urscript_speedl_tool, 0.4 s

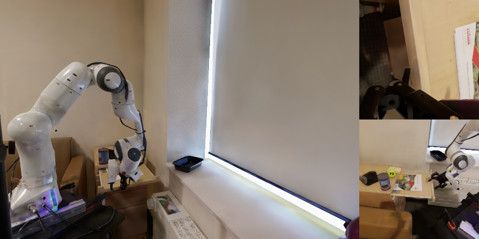R -359 529 1103, -40 70 60, -19 -70 69, 86. Camera 518, 0 12 99, 100 -2 0

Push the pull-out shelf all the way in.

speedl(in_tool([-0.002, 0.000, 0.000, 0.00, -0.01, 0.00]), a=5)
rq_move(0)
